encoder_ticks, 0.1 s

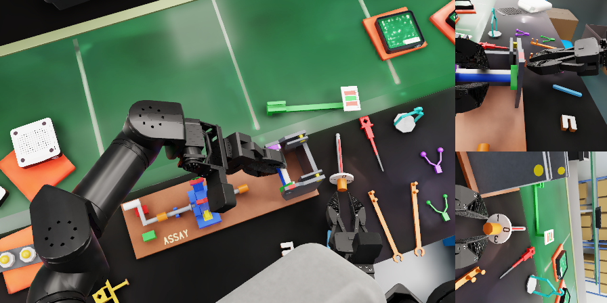R joints 44 -21 17 -112 -19 -12 -39, 277 -287 44, 84 -32 -44, -35 -94 0, 25. L joints -69 9 -94 -49 -28 -55 -21, 376 -159 115, -26 -69 -67, 0 70 -72, 19. Camera 153 38 1142, 28 -9 -96, -32 -95 0
2552,1808,2237,769,1831,1912,1606,25,1258,2152,973,1491,1734,1427,1814,19

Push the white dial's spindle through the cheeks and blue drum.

2541,1807,2231,776,1818,1915,1615,36,1258,2152,973,1491,1734,1427,1814,5
